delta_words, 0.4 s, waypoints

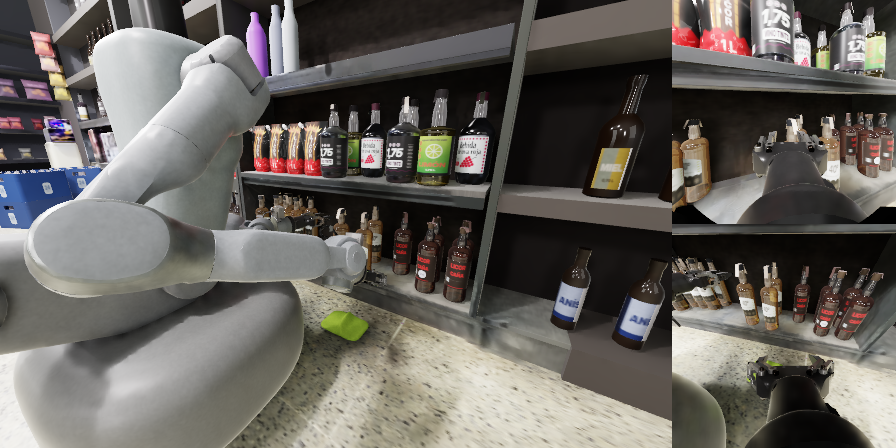R 89 390 688, 27 59 76, 95 -3 -32, 97. L -31 275 1032, 80 -3 60, 60 0 -80, 47. Camera 517, 0 29 96, 100 0 0

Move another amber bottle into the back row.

L right 40 down 10 away 9 tipnear 1 cw 1 tipleft 1 open 1
